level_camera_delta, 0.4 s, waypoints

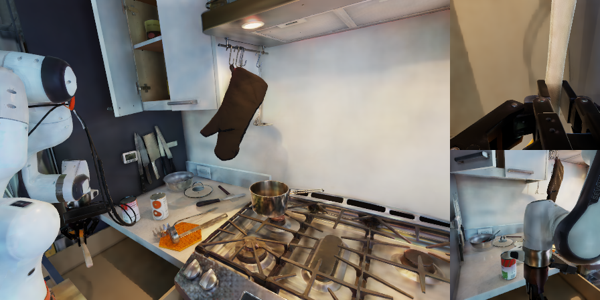R -623 534 768, -13 99 -4, -72 -12 -69, 16. Camera 563, -2 25 97, 100 8 0

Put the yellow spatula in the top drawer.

R485647504500500500484
